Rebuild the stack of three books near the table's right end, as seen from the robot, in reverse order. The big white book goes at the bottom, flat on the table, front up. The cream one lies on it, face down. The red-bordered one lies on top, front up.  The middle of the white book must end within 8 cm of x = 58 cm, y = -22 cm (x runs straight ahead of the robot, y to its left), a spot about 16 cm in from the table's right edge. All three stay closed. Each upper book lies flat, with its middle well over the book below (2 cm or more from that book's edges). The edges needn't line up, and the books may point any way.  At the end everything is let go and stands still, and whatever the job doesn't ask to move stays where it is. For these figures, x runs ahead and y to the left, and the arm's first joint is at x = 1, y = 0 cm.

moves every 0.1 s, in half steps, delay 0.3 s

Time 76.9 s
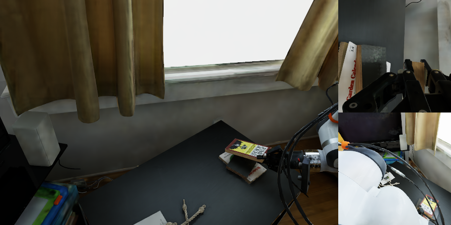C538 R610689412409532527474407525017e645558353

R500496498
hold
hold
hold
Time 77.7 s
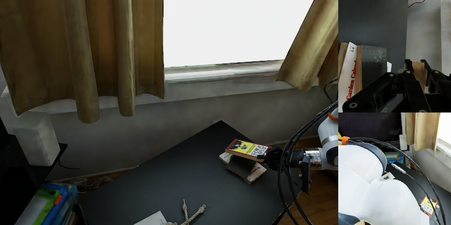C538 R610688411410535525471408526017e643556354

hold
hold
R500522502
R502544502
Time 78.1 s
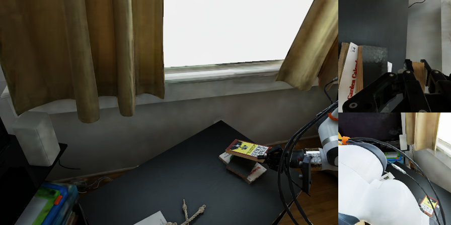C538 R610688411410535526471408525017e643556354

R502558504
R502568506
R503564510
R503556512
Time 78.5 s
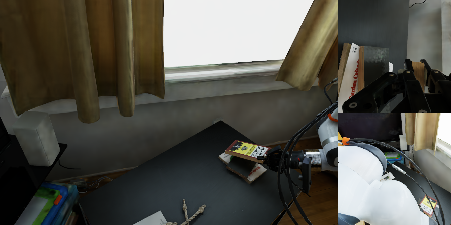C538 R610690411410535525471408525017e643557354

R499546516498500498530
R497542518494500494530
R497542516485500483529
R495548514474500473521
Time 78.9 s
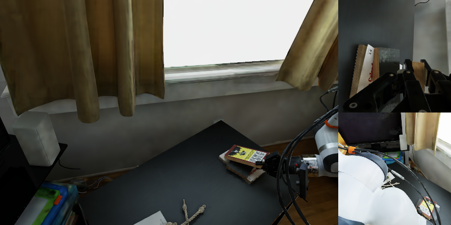C538 R610698410410536525471408526017e642564353

R493546512470500470512
R490536509470498472500
R502522498477500479500
R513510485483500487500
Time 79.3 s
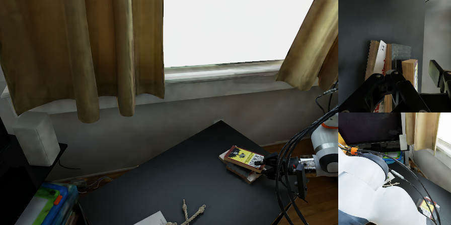C538 R611703411413544524464412530045e640565354

R532502470488502495500
R548496459492504498500
R547476453492504500519
R538452454494502502519
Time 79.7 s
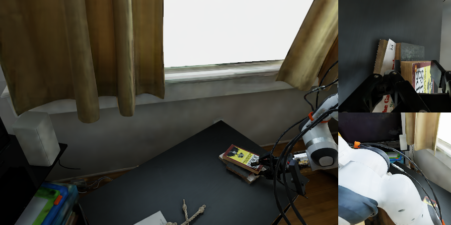C538 R610707411418554519454419536046e635563356

R515418451496500502539
R497394450498498502530
R488410459498496502521
R486434469498496504512
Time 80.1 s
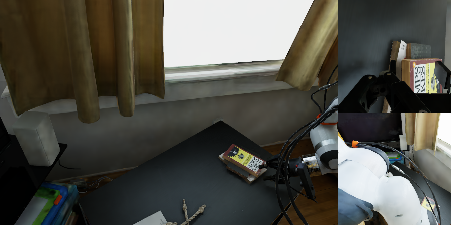C538 R617705406420556520454420540062e637559356

R489462477
R491484480
R493494484
R493496488
